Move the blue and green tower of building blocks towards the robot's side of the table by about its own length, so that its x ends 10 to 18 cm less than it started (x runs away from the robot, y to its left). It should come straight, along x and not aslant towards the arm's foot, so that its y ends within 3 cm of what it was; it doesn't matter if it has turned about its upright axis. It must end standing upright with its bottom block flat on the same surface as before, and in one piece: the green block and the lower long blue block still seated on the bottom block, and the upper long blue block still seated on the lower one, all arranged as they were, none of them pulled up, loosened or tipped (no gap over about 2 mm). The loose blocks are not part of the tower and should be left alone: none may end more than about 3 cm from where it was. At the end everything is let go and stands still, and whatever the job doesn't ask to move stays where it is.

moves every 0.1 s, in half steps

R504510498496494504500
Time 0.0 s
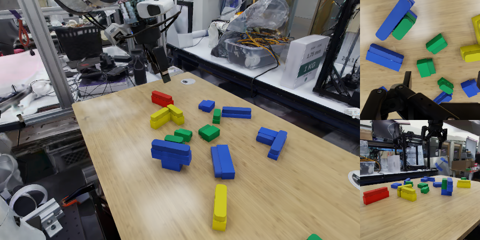C534 R485567394520598504462504592088e398463307

R508520496493488508500
R513534491485478515500
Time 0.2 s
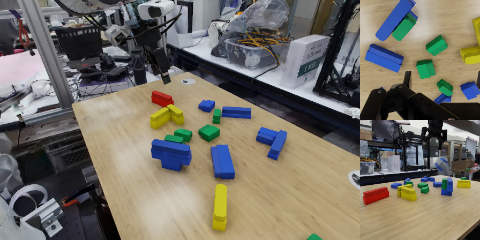C534 R485568394519598503459505591088e399463307

R521546487479472521500
R527552486476466526500
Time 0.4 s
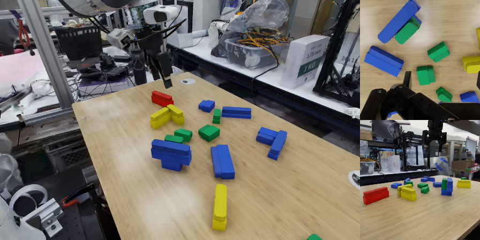C534 R485571393516599500454507589088e401463309

R533556488476464528500
R535558488474462530500
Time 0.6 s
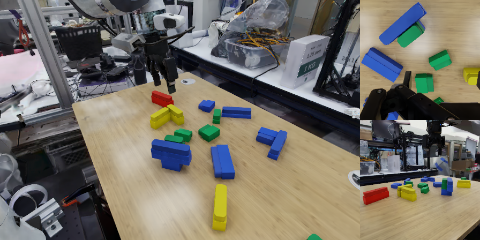C534 R487576391507600494444509583088e408464313

R535556488474462530500
R535556488472462528500
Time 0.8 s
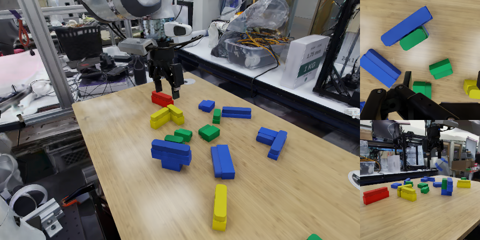C534 R488580390502599490438509578088e413465315

R535556488472462528500
R535556486472462528500
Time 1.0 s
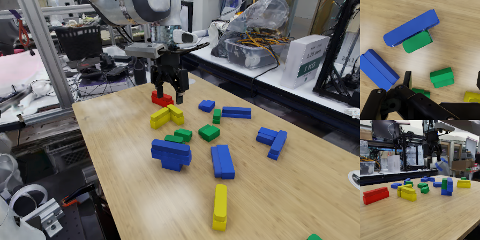C534 R490586388496598481429510570088e420468320

R535556486474462528500
R533556484474462528500
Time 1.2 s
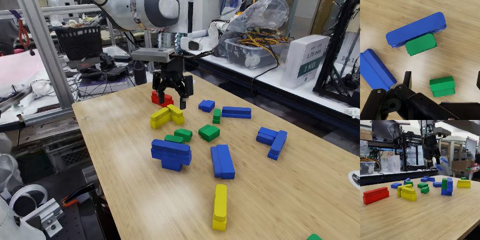C534 R491590387491596474422509562088e426471323

R533556484474460528500
R529552484474462526500
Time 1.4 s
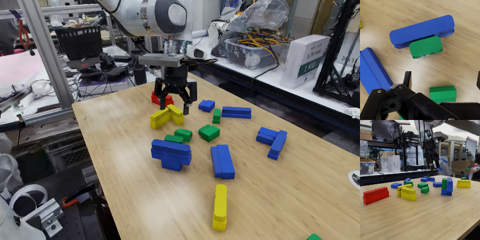C534 R492594386488594469417508556088e430473326

R525546486475466524500
R519536491479472519500
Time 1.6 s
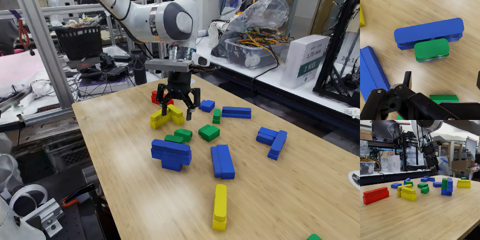C534 R493599384484591461412505547088e436478330

R516528495483476515500
R512518497487480513500
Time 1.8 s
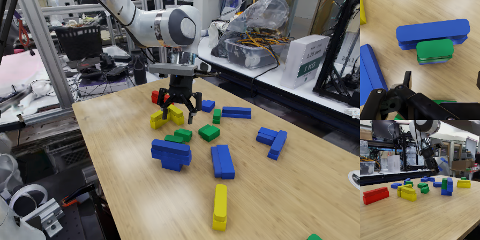C534 R494602383483589457409502542088e439481332

R512512497487482511500
R510508495489484509500
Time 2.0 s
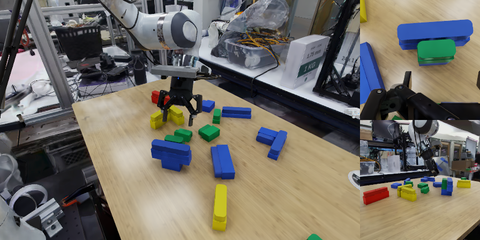C534 R494604383482587455408501539088e441482333

R510506495490486507500
R510508495492490504500
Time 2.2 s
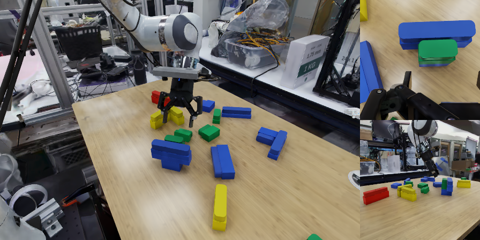C534 R494605382481586453407500537088e442484334

R508508494492492502500
R508502496494492502500
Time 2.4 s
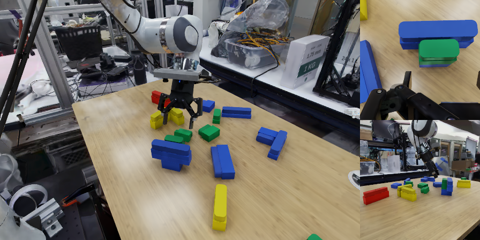C534 R494606382481586452407499536088e442484335

R508496498494494500500
R508492500496494500500
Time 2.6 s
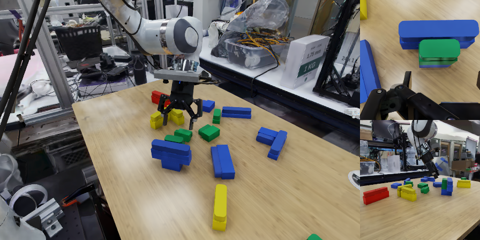C534 R494607382481586452406499535088e443485335

R508490500496496500500
R508490498496496500500
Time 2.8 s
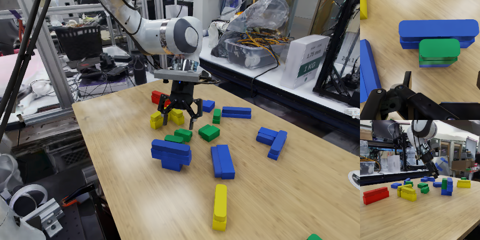C534 R494607382481586452406499535088e443485335

R508490498496496500500
R508492500
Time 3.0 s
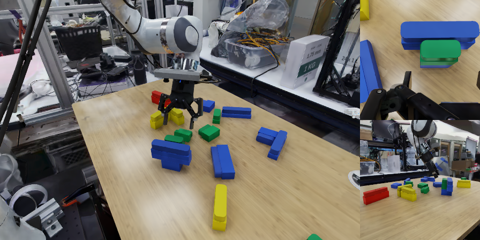C534 R494606382481585451406499534088e443485335

R506496500
hold
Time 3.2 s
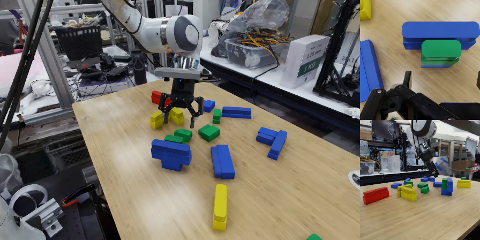C534 R495606382482585450406499533088e443485335

hold
hold
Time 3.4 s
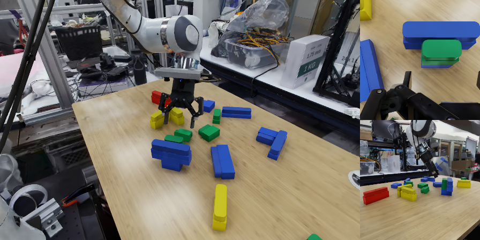C534 R495606382482585450406499533088e443485335

hold
hold
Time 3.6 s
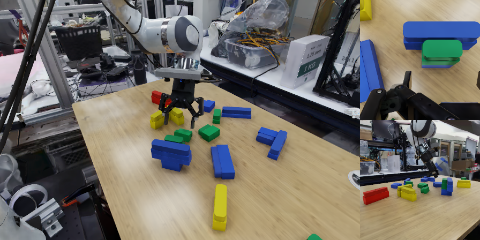C534 R495606382482585450406499533088e443485335

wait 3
R494518492
R491538485
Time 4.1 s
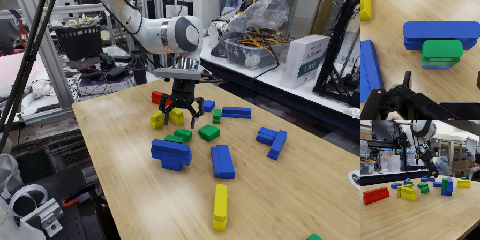C534 R495606382482585450406499533088e443486336

R486566473
R484586469
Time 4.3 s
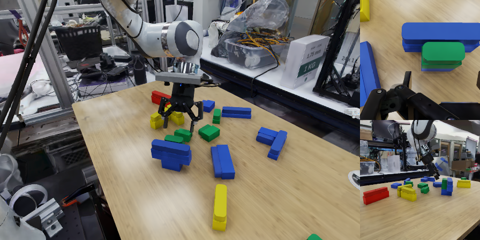C534 R494610380481584449406499533088e444486336

R486584471
R486582475
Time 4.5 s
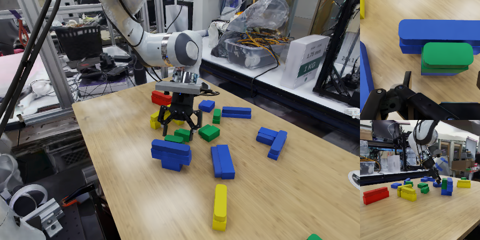C534 R493616377481583448405498532088e445488337

R489572479504502496500
R491560483504502494500
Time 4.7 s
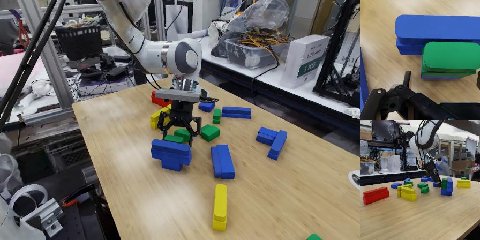C534 R492621375481583448405498532088e447489337

R491552487504504494500
R491544489506504494500
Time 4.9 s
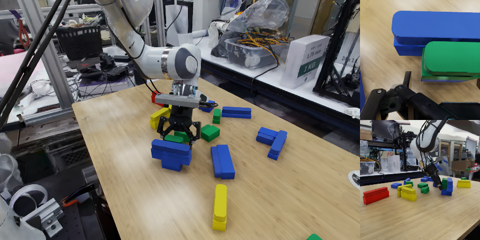C534 R492625374481583448405498531088e447490337

R494532494506504494500
R496522496506504494500
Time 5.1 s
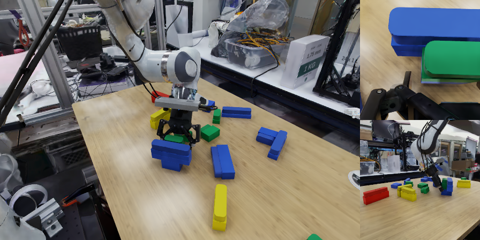C534 R492627373481583448405498531088e448491338

R496516498506504494500
R496512500506504494500
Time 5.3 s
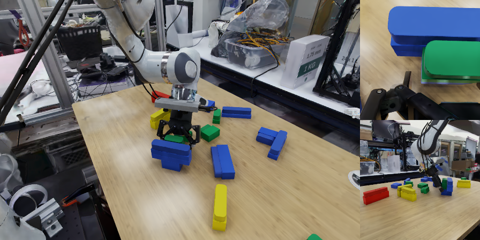C534 R492627373481583448405498531088e448491338

R496510500504504496500
R496510500504504496460
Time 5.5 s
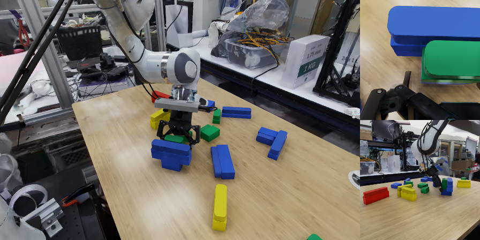C534 R492627373481583448405498531087e448491338

R496510500504504496460
R498508500504504496460
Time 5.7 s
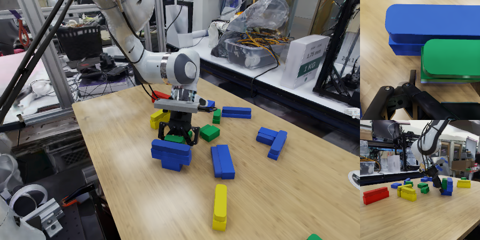C534 R491628373482584449405499532071e448491338

R498504498504502496460
R498500498502502498460
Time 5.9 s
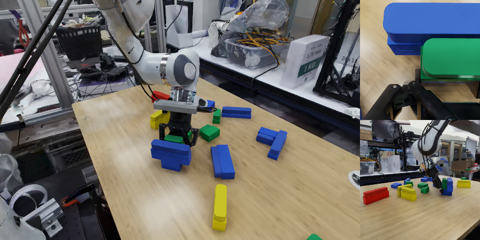C534 R491628373482584449405500533063e448491338

R498500498502502500460
R498500498502500500460
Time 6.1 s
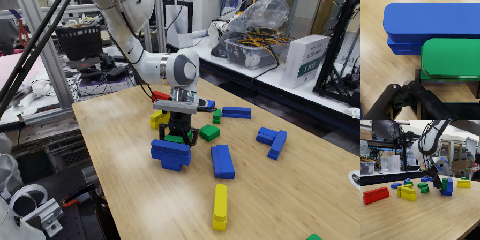C534 R492628373482585450406500533063e448490337

R498500498502500500460
hold
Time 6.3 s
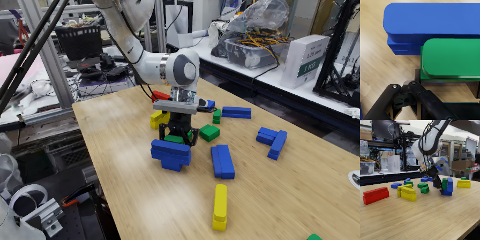C534 R492628373482585450406500533063e448490337

hold
hold
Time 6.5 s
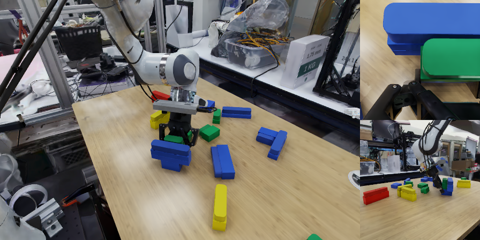C534 R491628373482585450406500533063e448490337

hold
R498492500
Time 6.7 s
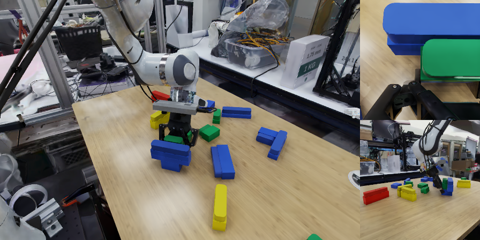C534 R491628373482585450406500533063e448490337

R498482500
R494472498
R490464497
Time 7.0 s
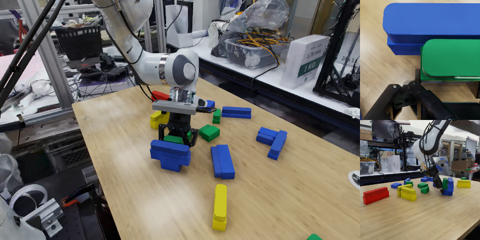C534 R491628373482585450406500533063e447489336

R492466498
R494470500
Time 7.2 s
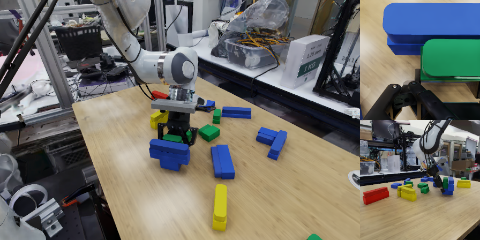C534 R491627372483585450405500533063e447488336

R494476500
R496482500
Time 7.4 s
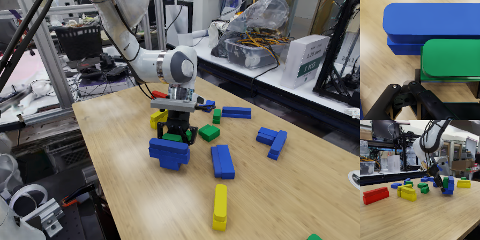C534 R490626372483585450405500532063e446488335

R496484502
R498484502
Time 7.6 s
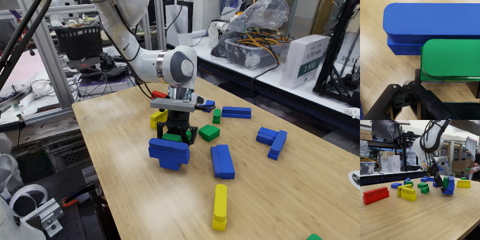C534 R490626372483585450405500532063e446488335

R498484502
R496486502
